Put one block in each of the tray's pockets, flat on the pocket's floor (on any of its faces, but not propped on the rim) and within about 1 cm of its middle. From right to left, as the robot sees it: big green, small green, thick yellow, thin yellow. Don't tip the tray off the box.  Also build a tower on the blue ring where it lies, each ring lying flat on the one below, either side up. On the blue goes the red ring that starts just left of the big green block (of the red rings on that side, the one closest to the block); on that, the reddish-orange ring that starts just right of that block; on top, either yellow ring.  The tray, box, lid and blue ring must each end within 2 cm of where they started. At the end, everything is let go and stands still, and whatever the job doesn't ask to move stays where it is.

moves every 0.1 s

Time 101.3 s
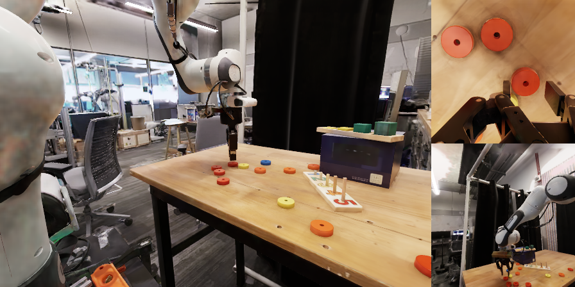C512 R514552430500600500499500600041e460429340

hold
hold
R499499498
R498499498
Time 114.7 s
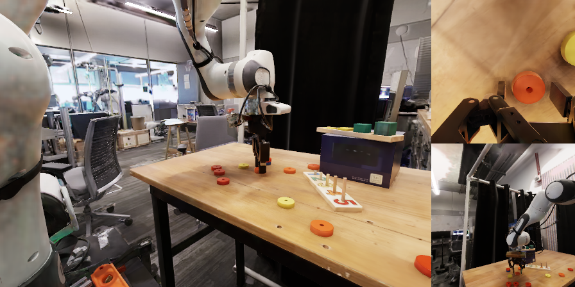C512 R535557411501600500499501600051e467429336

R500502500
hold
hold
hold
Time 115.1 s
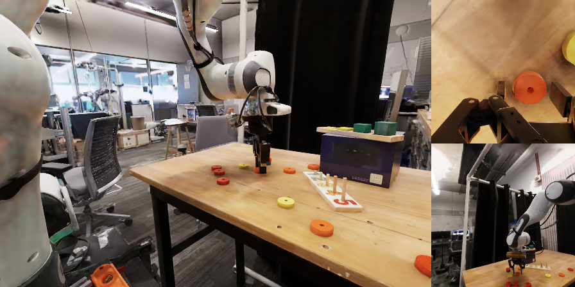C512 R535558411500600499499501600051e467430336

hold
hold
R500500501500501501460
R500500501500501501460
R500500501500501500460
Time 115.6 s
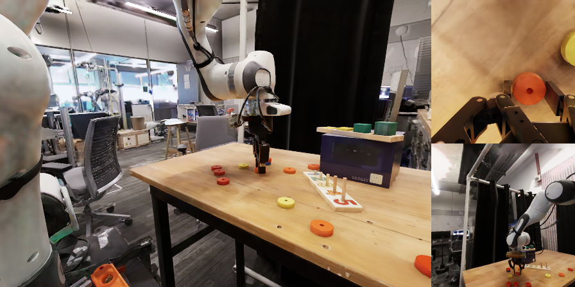C512 R535558411500600500500500600038e467430336

R500500500500500500460
R500500500500500500464
R500500500500500500464
R500500500500500500464
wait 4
R501489501
R501479503
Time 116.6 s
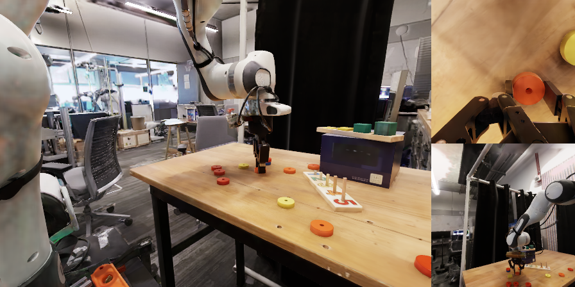C512 R535557412500600500500500600036e467430336

R507467516
R511458527
R514460536
R515467540
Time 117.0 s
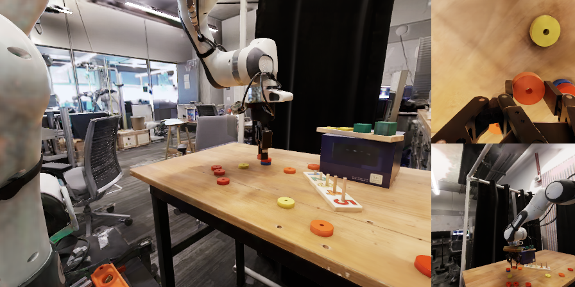C512 R538547419501600502500498600036e467430337

R516479539497499500490
R512492529497499500490
R510506523497499500490
R508514518497500501490
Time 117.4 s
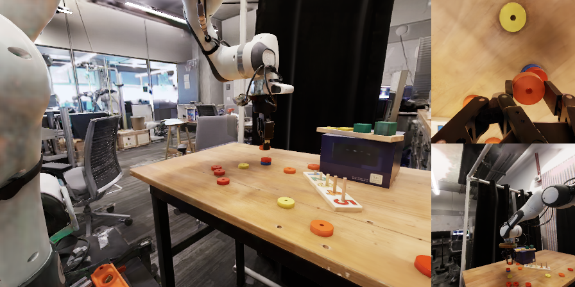C512 R542544428501600502500498600036e469434341

R507517515497500501490
R506515513
R504511511
R502509507
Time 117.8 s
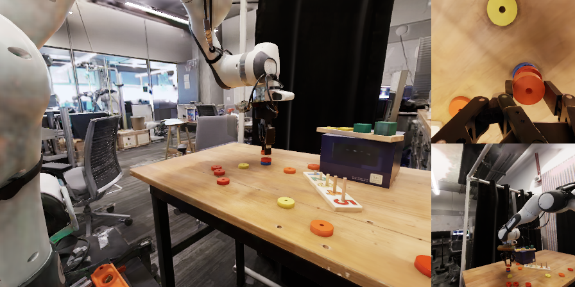C512 R544549432501600501499499600036e472438345

R500507504
R499507501
R498507500
R498508500
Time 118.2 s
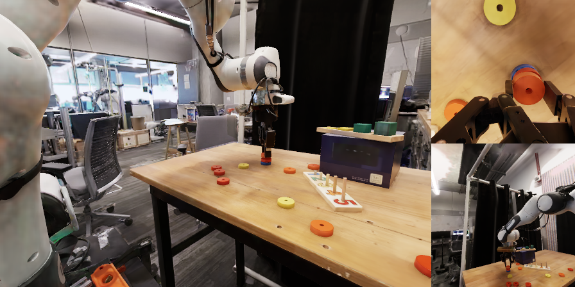C512 R544551432501600500499500600036e472440346

R499506501
R499503502
R500501502
R500499502
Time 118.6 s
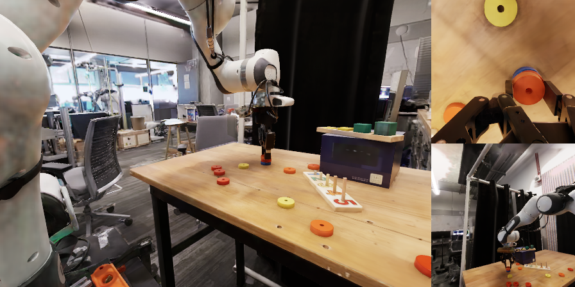C512 R544553432500600500500500600036e473441347

R500499502
hold
hold
hold
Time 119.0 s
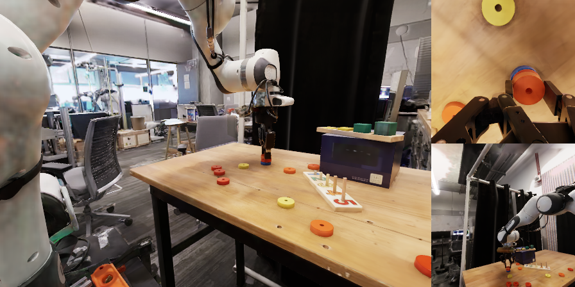C512 R544552432500600500500500600036e473441347

hold
hold
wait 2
R499499499499500500515
R499498499499500500515
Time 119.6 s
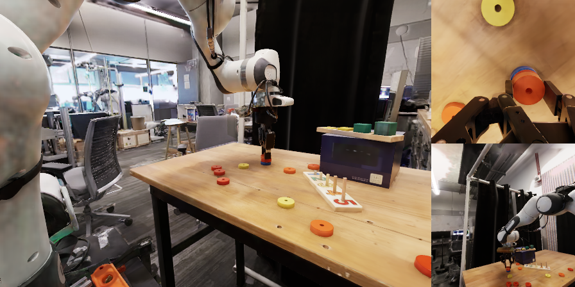C512 R544552432500600500500500600039e473441347

R499498499499500500515
R500497499500500500511
R501489499
R501481498
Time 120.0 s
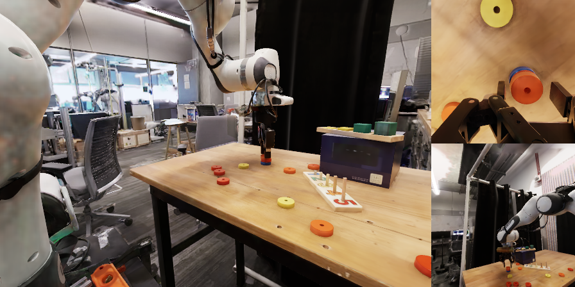C512 R544551433500600500500500600052e472441347

R488476492
R475473486
R474478484
R466489479
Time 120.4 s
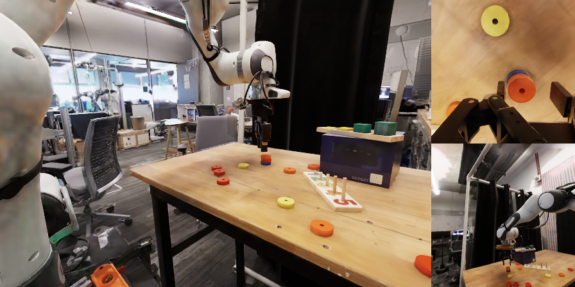C512 R540546433499600500500500600052e470438345

R464500475
R465507474
R470508477
R476508480
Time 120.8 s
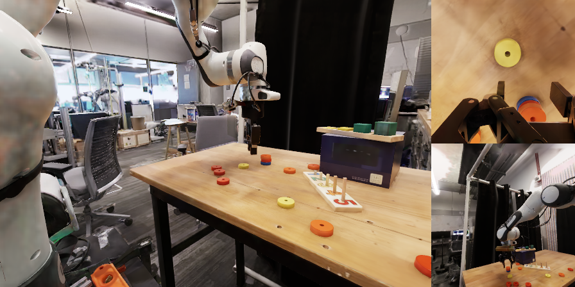C512 R530548429497600499500501600052e466433342

R482507482501500497500
R486505485501500497500
R489504487501499497500
R491503488501499497500
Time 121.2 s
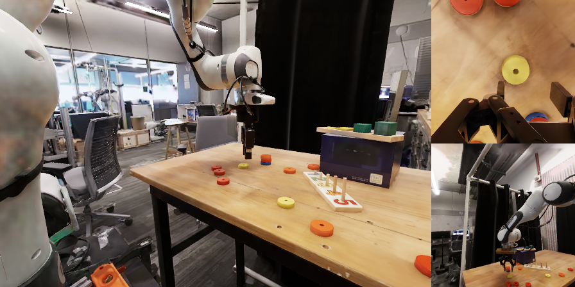C512 R526551427497600498501502600052e465432341

R492502489502499497500
R493502490502499497500
R492502490502499497500
R493500491502499497500
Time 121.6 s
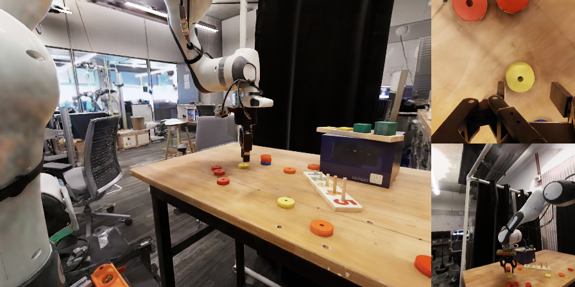C512 R524553425497600498501502600052e464431341

R495498492502499497500
R497496493501499497500
R498496494501499497500
R498496495501499497500
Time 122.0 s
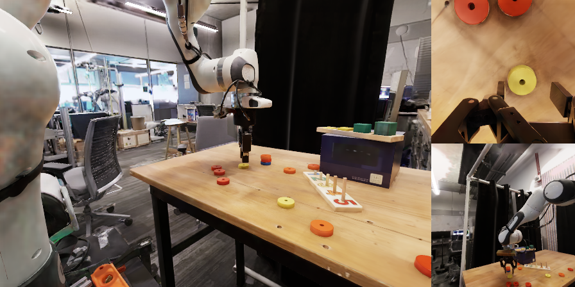C512 R524553425498600499501501600052e464431340

R498496495501499497500
R498497495
R499498497
hold
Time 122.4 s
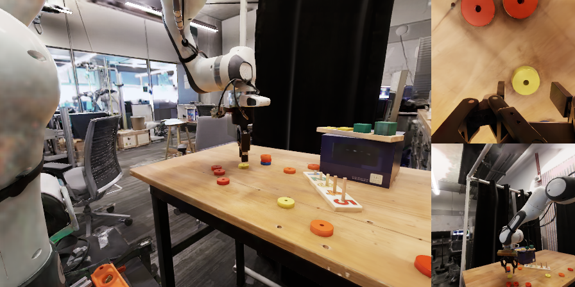C512 R523552423500600500500500600052e463429338

hold
R502502501
R502502502
R502502502
R502502502
R502502502
R502502502
R502502502
R502506502
R502510502
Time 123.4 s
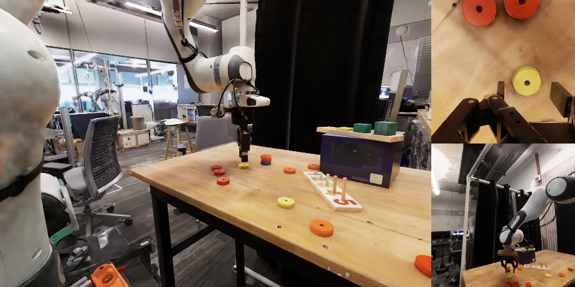C512 R523552423500600500500500600052e463429338

R502512502
R501512502
R501512501
R501511501
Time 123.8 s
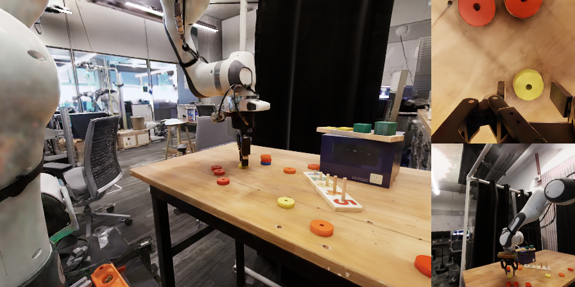C512 R523556423501600499500501600052e463430339

R500510501
R500507501
R500504501
hold
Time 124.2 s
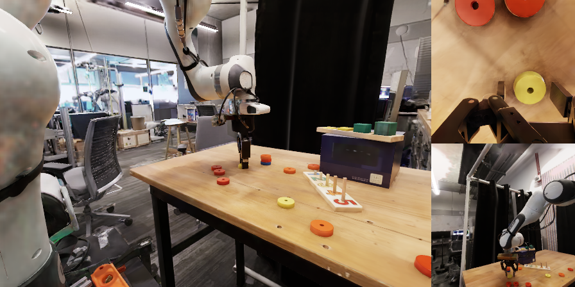C512 R523558423501600499500501600052e464431340

hold
hold
hold
R500500501501501501460
R500500501501501501460
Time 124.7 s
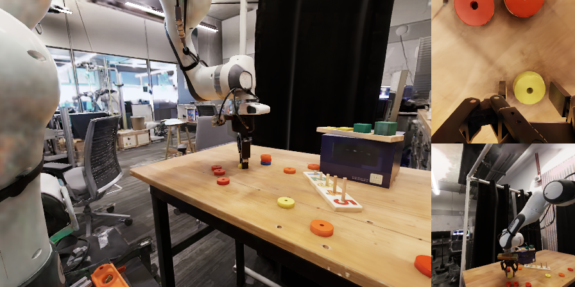C512 R523558423501600499500501600045e464431340

R500500501501501501460
R499500501500501501460
R499500501500501501466
R499500501500500501466
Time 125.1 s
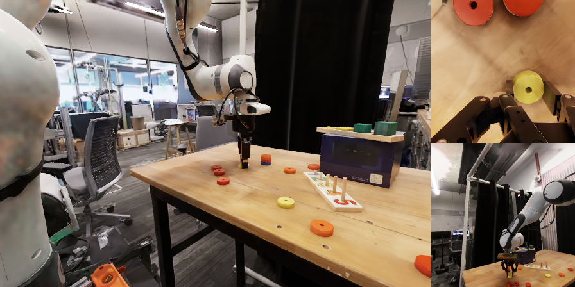C512 R523558423500600500500500600035e464431340

R499500500500500501466
hold
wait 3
R500489500
R500477500
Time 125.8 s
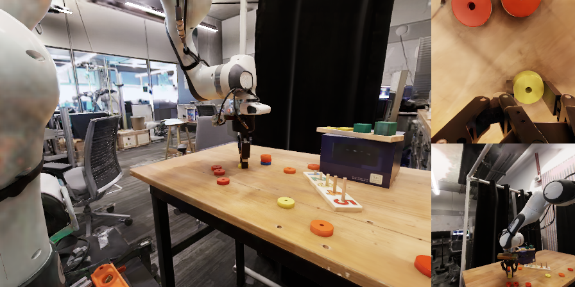C512 R523557424500600500501500600034e464431340

R512462504
R522450507
R533452510
R540460511
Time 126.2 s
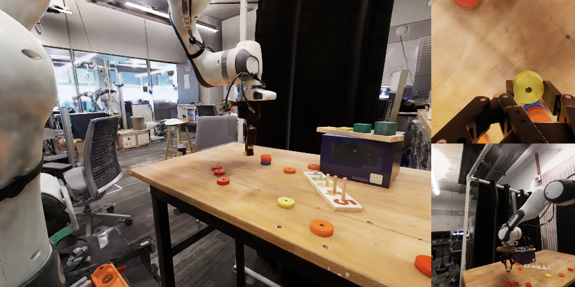C512 R530546427500600501501499600034e465431339

R540472511499498499490
R530486509
R524503510
R520514509
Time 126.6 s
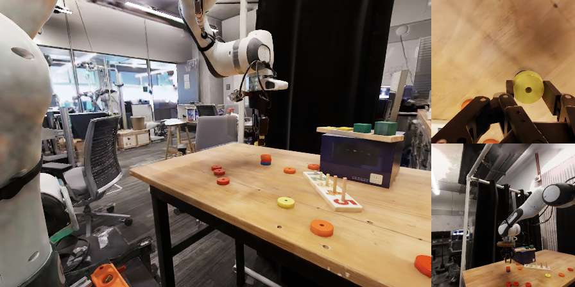C512 R538540430501600501501499600034e468433341

R518518508
R517516506
R515512505
R510509503
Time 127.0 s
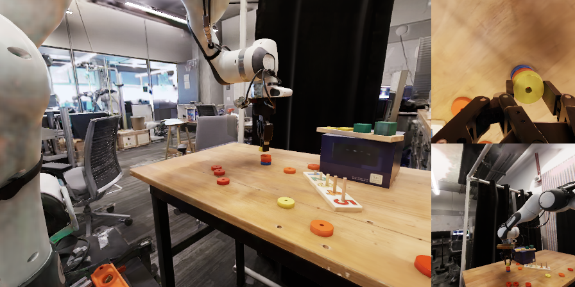C512 R543546432500600500501500600034e471437344

R506507502
R503507501
R502508500
R502508500
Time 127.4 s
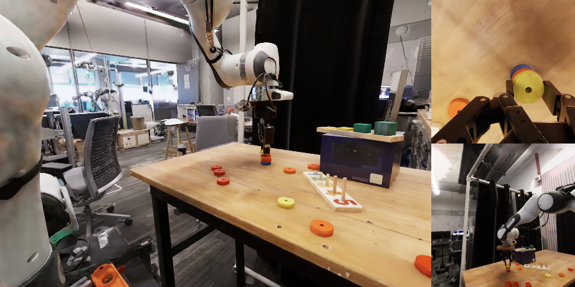C512 R543548432500600500501500600034e472439346

R502507500
R503504501
R503502501
R504500502
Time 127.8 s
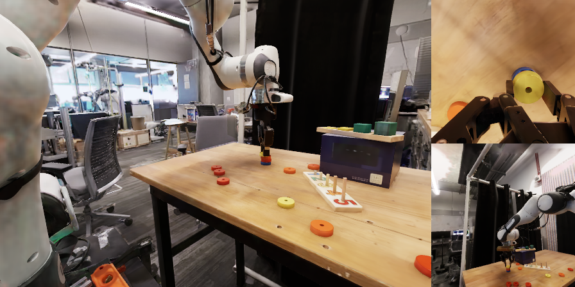C512 R543550432499600499501501600034e472440346

R504499501
R504499501
R503500501
R503500501
R502500500
hold
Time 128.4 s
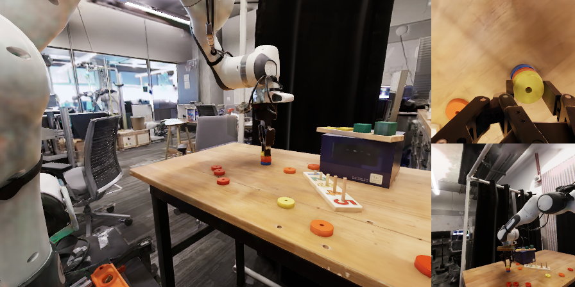C512 R544550432500600500500500600034e472440346

hold
hold
hold
hold
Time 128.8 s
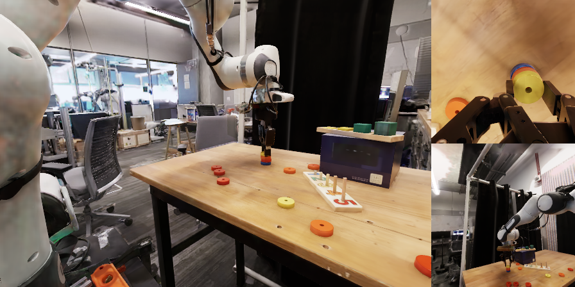C512 R544550432501600500499500600034e472440346

hold
hold
hold
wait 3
R499500500499500500528
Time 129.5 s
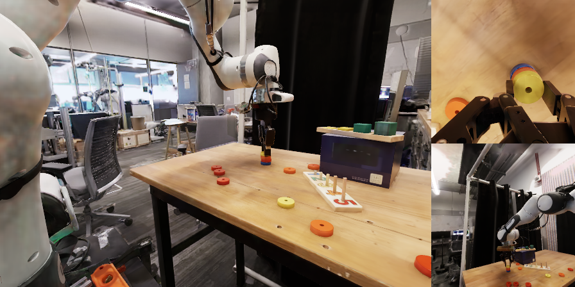C512 R544550432501600500499500600034e472440346

R499499499499500500528
R499498499499500500528
R500497499499500500521
R500483499499500500513
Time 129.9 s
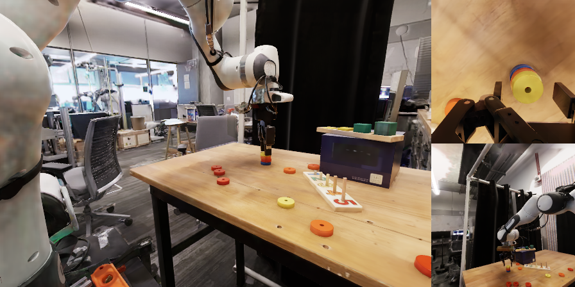C512 R544549432501600500499500600060e472440346

R500469499
R500450499
R498436497
R498447495
